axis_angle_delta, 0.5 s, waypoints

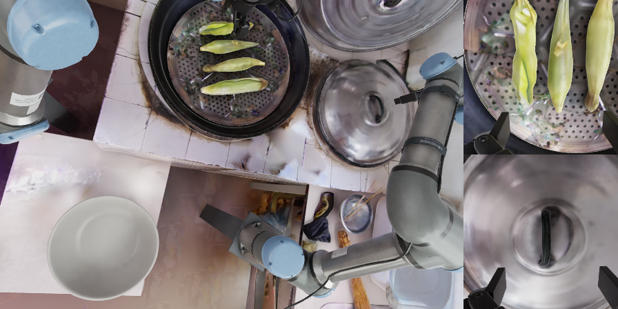R 709 -600 226, 0 -1 -100, 78 -63 0, 88. L 526 61 175, 0 0 -100, -68 -73 0, 88. Camera -23 27 1030, 22 -23 -95, 52 -79 31

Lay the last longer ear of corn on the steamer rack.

right position: 0.0 0.0 0.0; rotation: 0.97 0.13 -0.23 0.5
left position: -1.1 3.6 2.9; rotation: 0.24 0.20 0.95 0.6
